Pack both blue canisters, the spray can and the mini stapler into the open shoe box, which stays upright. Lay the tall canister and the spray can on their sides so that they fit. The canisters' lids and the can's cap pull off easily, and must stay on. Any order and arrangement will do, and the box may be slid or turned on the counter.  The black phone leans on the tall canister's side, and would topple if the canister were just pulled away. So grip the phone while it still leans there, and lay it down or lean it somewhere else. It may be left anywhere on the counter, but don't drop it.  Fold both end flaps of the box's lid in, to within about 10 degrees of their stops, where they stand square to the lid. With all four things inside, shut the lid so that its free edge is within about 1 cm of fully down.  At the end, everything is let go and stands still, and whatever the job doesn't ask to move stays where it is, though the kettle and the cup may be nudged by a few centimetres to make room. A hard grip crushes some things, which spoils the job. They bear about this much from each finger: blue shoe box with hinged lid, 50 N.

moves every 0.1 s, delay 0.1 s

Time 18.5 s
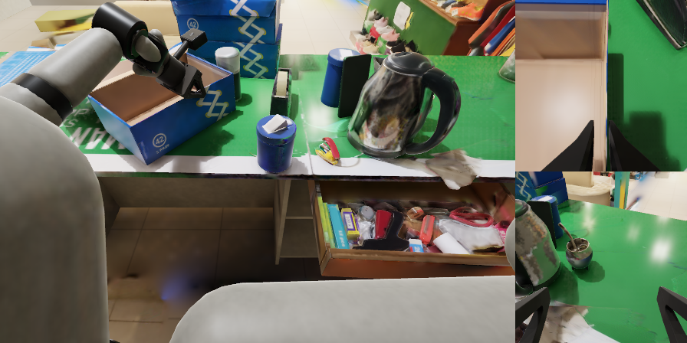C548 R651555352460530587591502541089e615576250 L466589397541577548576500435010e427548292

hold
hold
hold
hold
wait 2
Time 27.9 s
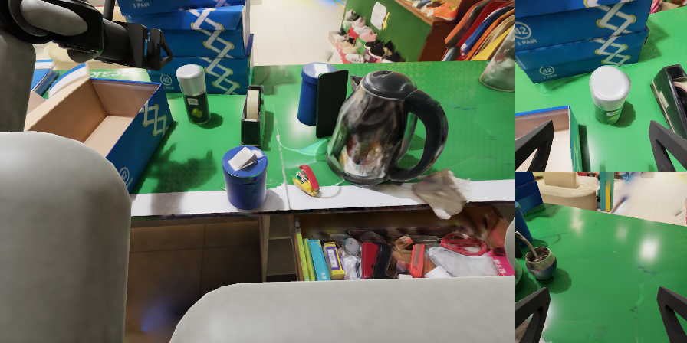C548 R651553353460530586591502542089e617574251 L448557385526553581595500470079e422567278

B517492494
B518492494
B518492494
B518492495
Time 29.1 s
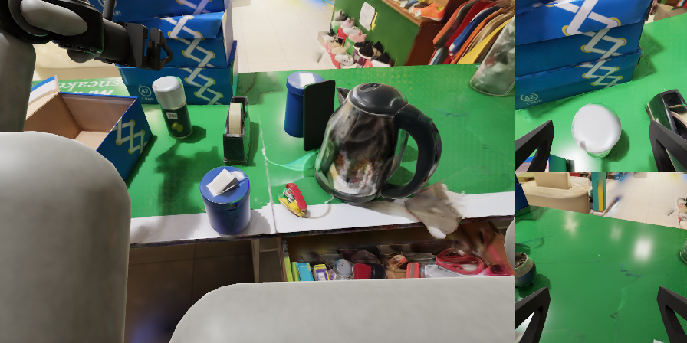C548 R650552353459530586591502542089e616573251 L447555384525553581596500470079e422565277

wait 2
L500506498501498499500
L500513496503497499500
L497526492506494499500
L496534490507491499500
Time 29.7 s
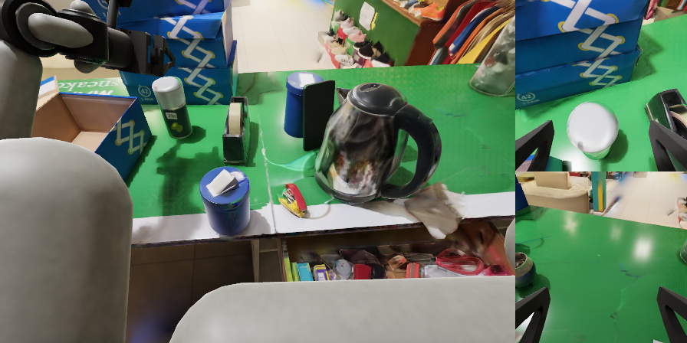C548 R650552353459530586591502542089e616573251 L448559383523548584596501473079e423572274

L497535490505492498500
L497534490506492498500e521540476
L494532490508490499500e525542472
L500534489507492497500
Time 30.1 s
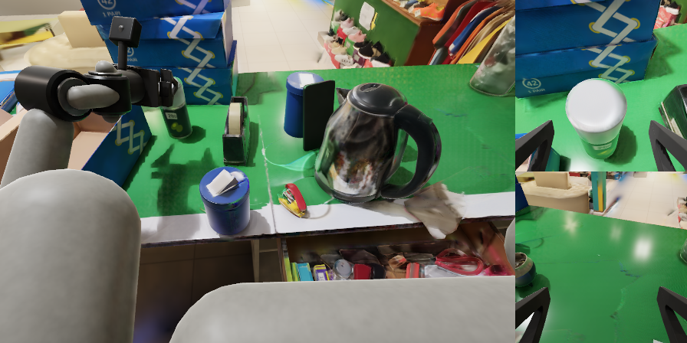C548 R650552353459530586591502542089e616573251 L446570379514540590599502484079e428584265

L499533489504494498500
L499528490504494499500
L498523492503495499500e518519480
L499520493502496499500e520517484
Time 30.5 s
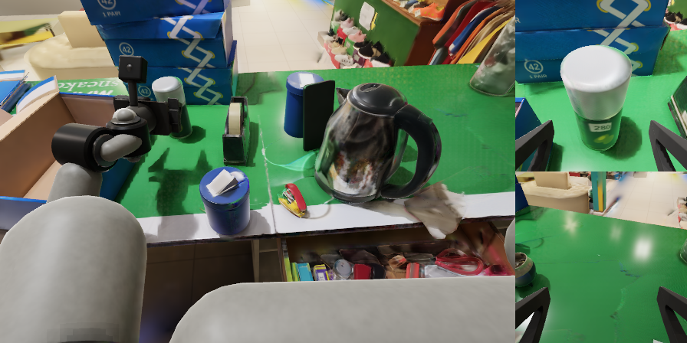C548 R650552353459530586591502542089e616573251 L446581376507532594600501492079e434594255

L500515495502497499500
L501509497
L500507497501499499500
L499506498e512507494
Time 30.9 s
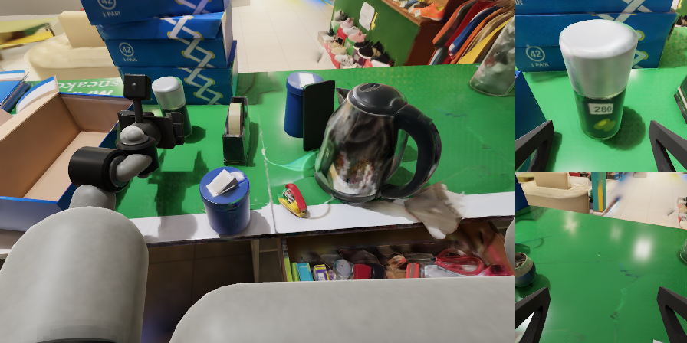C548 R650552353459530586591502542089e616573251 L446586374504529595600501495079e440599250

L500509497501499500500e514509494
L500508497501498499500
L501509496
L500507497
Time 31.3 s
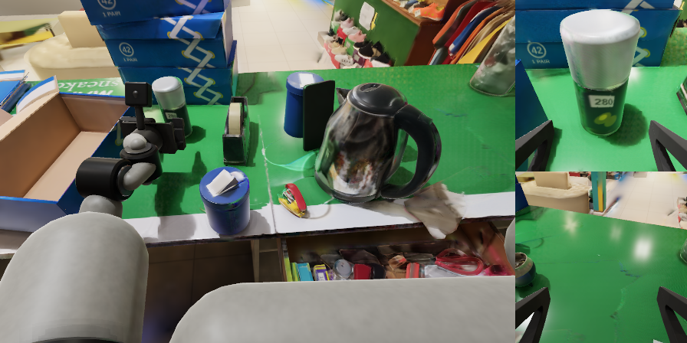C548 R650552353459530586591502542089e616573251 L446589373503528596600500496079e443601248

L500505498
L500502499e506503498
Le506503499
hold
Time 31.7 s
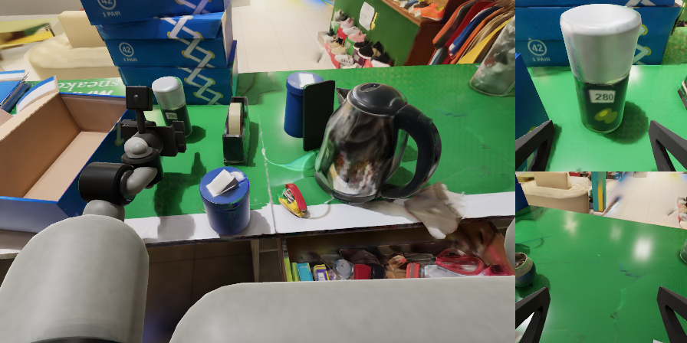C548 R650552353459530586591502542089e616573251 L446590373503527596600500497079e444602247

L500502499
L500502499
hold
hold
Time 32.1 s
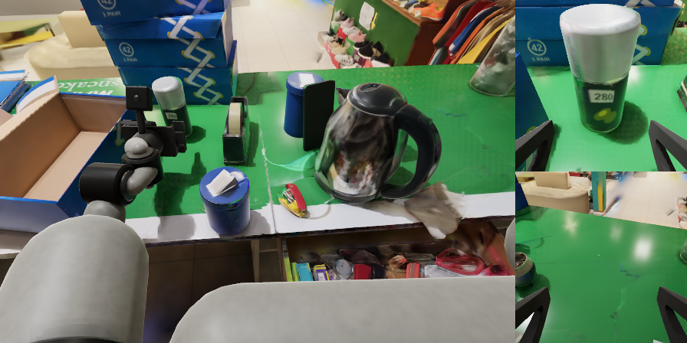C548 R650552353459530586591502542089e616573251 L446591373503528596600500497079e445603247

hold
L501503506500497500500
L501506512501495500500
L500507523501494500500
L497502528502494501500
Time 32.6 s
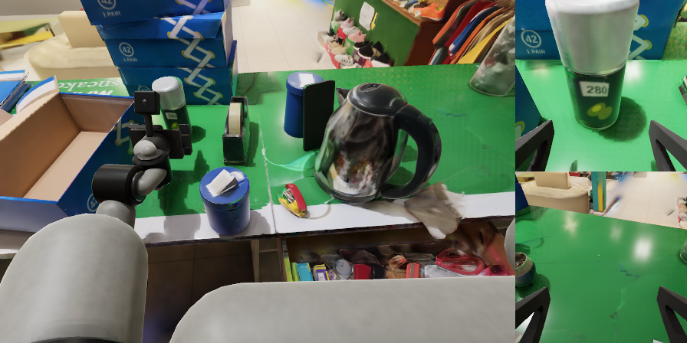C548 R650552353459530586591502542089e616573251 L448595375500529596600500500079e447603249

L499498522502496500500e518503521
L497496518502497500500e519503517
L500498517
L500498517
